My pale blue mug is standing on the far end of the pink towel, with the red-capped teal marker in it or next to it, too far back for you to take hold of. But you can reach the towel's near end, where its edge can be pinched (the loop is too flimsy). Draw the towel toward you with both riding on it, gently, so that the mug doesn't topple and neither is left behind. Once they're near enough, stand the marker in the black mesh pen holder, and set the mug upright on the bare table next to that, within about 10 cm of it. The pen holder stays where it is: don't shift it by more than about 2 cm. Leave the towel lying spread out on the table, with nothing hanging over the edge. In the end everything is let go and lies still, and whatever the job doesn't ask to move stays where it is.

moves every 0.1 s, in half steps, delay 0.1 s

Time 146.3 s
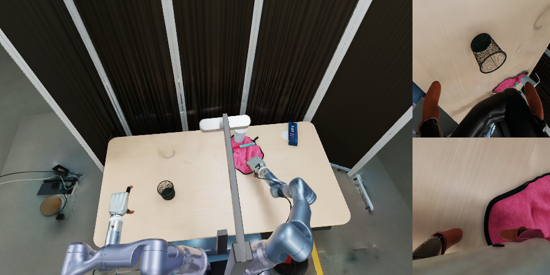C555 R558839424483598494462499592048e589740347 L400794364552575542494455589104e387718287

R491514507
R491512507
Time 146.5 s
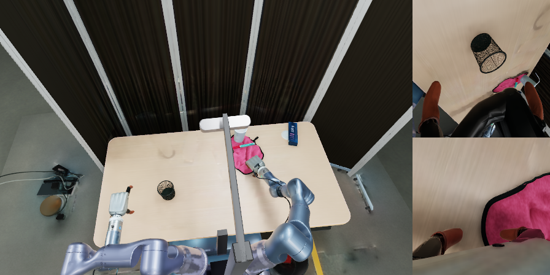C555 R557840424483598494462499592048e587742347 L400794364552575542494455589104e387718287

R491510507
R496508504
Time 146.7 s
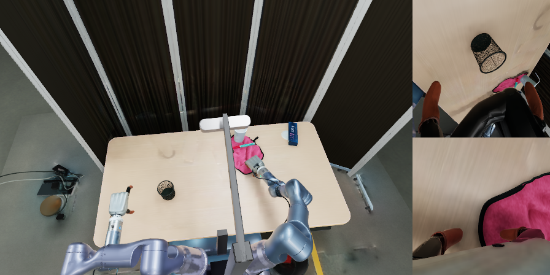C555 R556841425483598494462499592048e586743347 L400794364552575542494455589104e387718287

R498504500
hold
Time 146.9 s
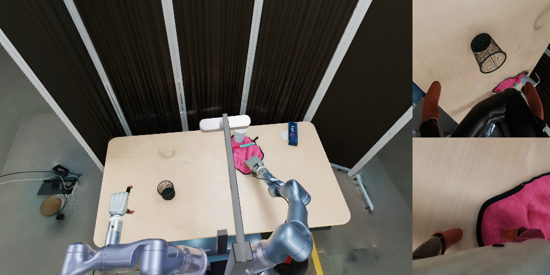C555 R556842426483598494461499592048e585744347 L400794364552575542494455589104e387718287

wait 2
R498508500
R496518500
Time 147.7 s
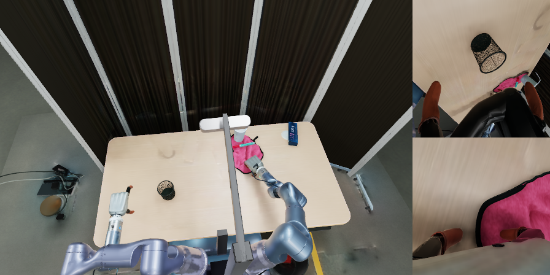C555 R556845427483598495462498592033e582748346 L400794364552575542494455589104e387718287

R499516492496498498484
R498510500
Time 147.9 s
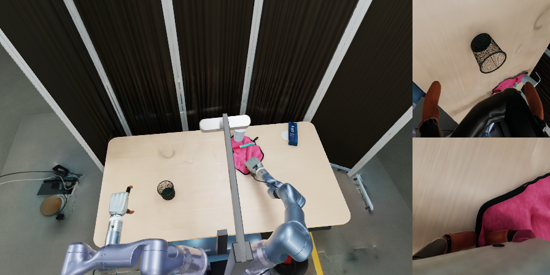C555 R556846426483598493461500592007e581749346 L400794364552575542494455589104e387718287

R498514498
R498518496
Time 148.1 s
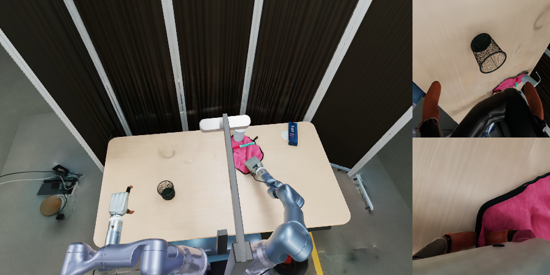C555 R556846427483598494461499592007e579750345 L400794364552575542494455589104e387718287

R499516492
R499512488
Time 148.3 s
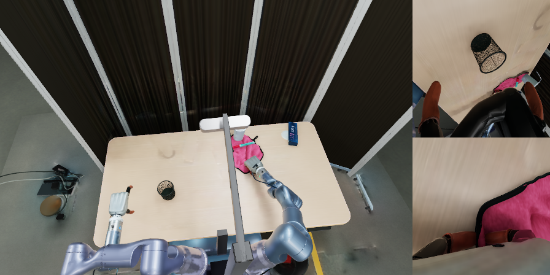C555 R556847428482598495461498592007e578751345 L400794364552575542494455589104e387718287

R499508486
R499508486
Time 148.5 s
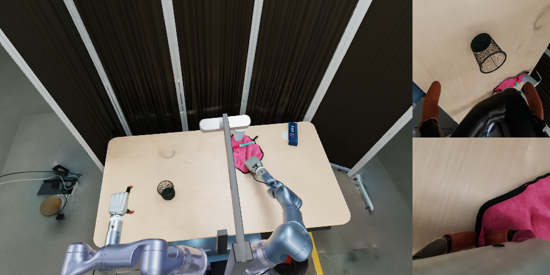C555 R555846428483598495460498592007e578751345 L400794364552575542494455589104e387718287

R500500500500500500498
R500500500
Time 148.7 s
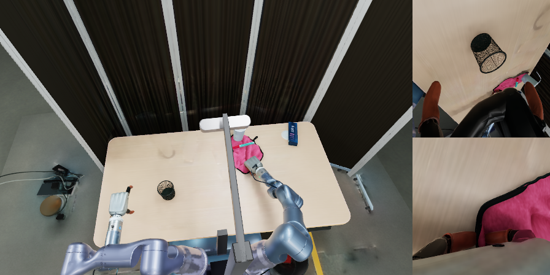C555 R555846427483598495460498592007e579751345 L400794364552575542494455589104e387718287

hold
hold
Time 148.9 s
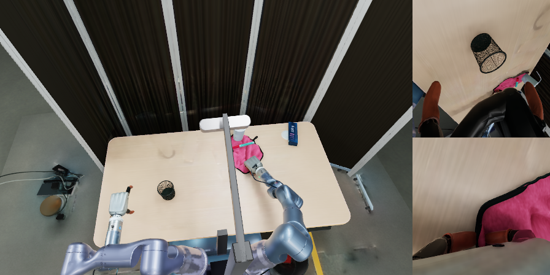C555 R555846427484599495460498592007e579751345 L400794364552575542494455589104e387718287

hold
hold
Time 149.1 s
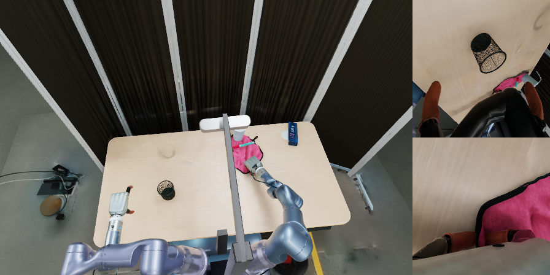C555 R555846427483598495460498592007e579751345 L400794364552575542494455589104e387718287

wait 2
R498500496
R499498494
R493496487
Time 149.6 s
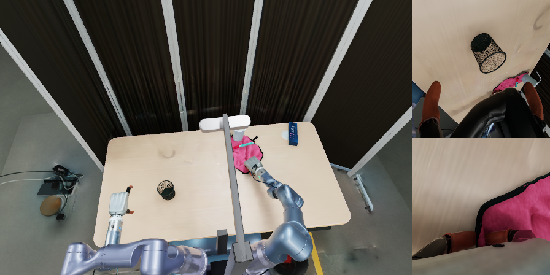C555 R555846427484599495460498592007e580750345 L400794364552575542494455589104e387718287

R490494481
R486494477
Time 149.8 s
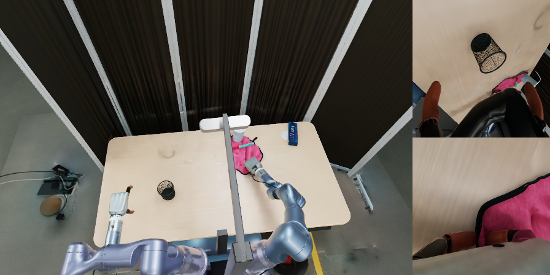C555 R554846425485599495459499591007e581749345 L400794364552575542494455589104e387718287

R486492477
R484492474
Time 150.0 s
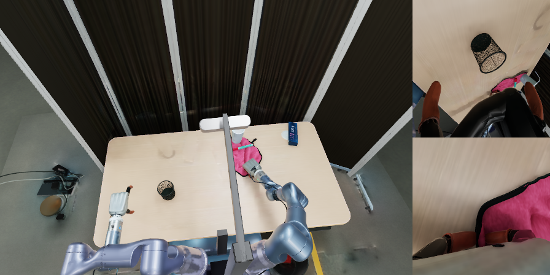C555 R553846422485599494459499591007e584747345 L400794364552575542494455589104e387718287

R484494474
R486496475
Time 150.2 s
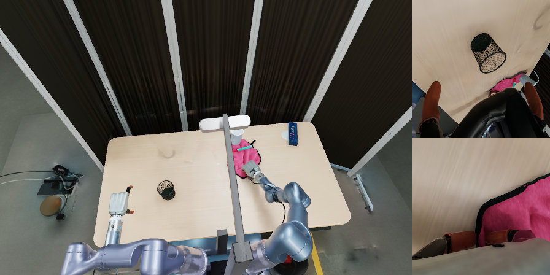C555 R551845419485599494459499591007e586746345 L400794364552575542494455589104e387718287

R486496475
R484496474
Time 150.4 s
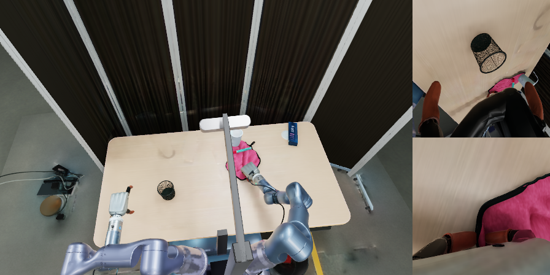C555 R549845416484599494459499591007e587746345 L400794364552575542494455589104e387718287

R484496474
R486496475
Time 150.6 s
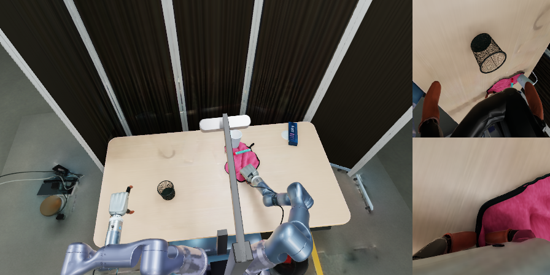C555 R548845413484599494459499591007e588746344 L400794364552575542494455589104e387718287

R486496475
R486498475
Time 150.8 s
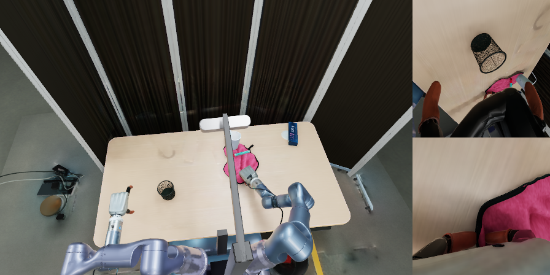C555 R546845410484599494460499591007e589746344 L400794364552575542494455589104e387718287

R486498475
R487498473
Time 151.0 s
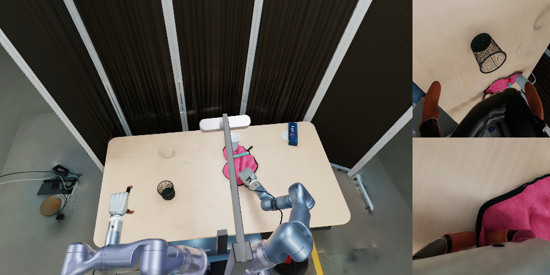C555 R544845407484599494460498592007e589746344 L400794364552575542494455589104e387718287

R485500470
R485500470
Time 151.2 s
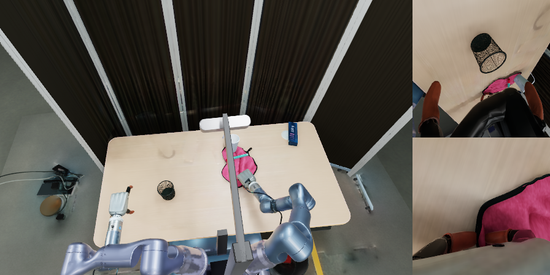C555 R543845404484599495460498592007e590746343 L400794364552575542494455589104e387718287

R483500472
R485500472
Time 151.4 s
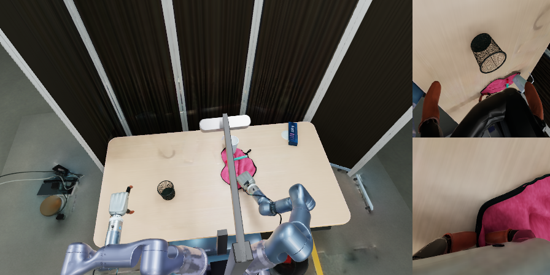C555 R541845401484599495460498592007e590747343 L400794364552575542494455589104e387718287

R485500470
R485500470
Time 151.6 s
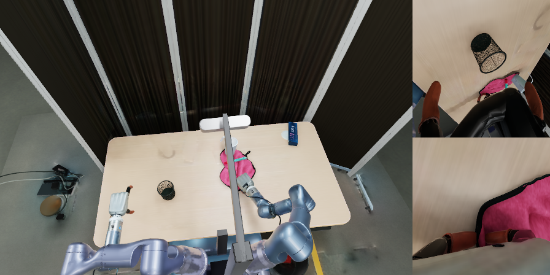C555 R539845398484599495460498592007e590748342 L400794364552575542494455589104e387718287

R483500470
R485500470
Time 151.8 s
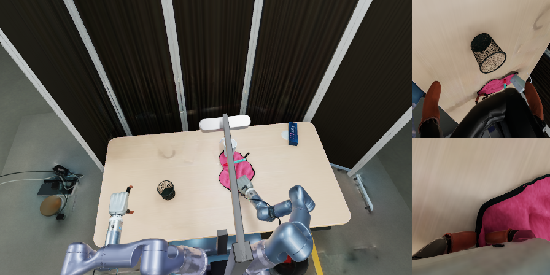C555 R538845395484599495460498592007e590749342 L400794364552575542494455589104e387718287

R485500470
R485500470
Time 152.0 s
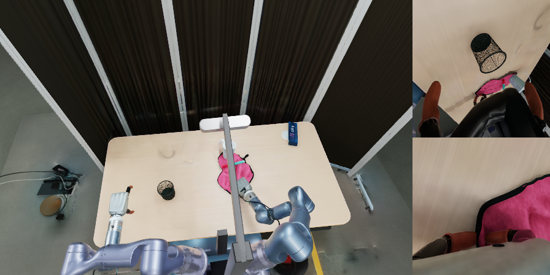C555 R536845392484598495460498592007e589750341 L400794364552575542494455589104e387718287

R485500470
R485500470
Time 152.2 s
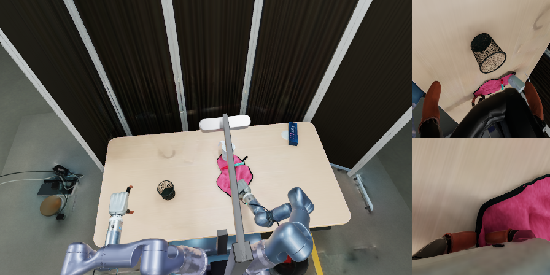C555 R534845389484598495460498592007e589751340 L400794364552575542494455589104e387718287

R485500470
R483500470
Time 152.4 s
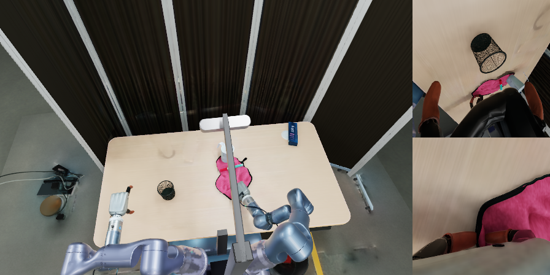C555 R533845386484598495460498592007e588752340 L400794364552575542494455589104e387718287

R483500470
R485500470
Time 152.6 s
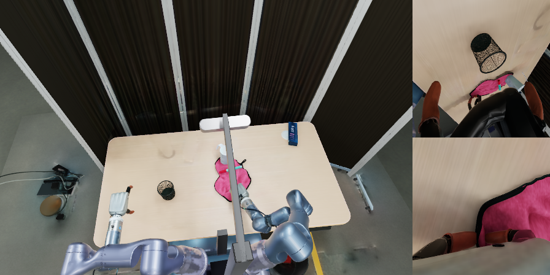C555 R531844383484598495460498592007e588753339 L400794364552575542494455589104e387718287

R485500470
R485500470 L510502503498500500460
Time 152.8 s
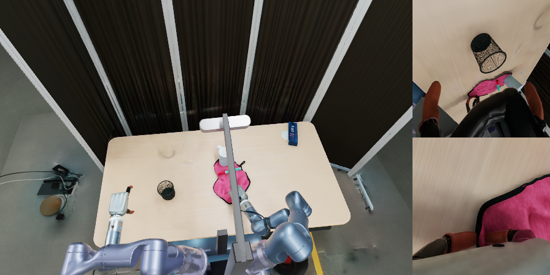C555 R529844380484598495460498592007e587755338 L400794364552575542494455589104e387718287

R483500470 L521502508494502499460
R485500470 L544504519490502499460
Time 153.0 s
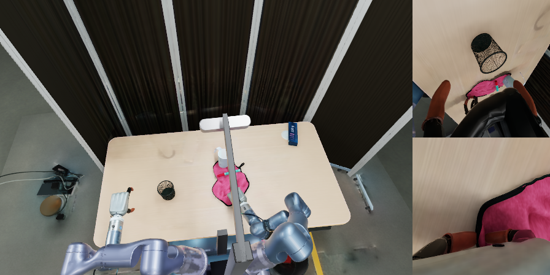C555 R528844376484598495460498592007e586756337 L401794364552575541494456590071e387717288

R485500470 L560504526486504499475
R490500483 L548502519490504495488
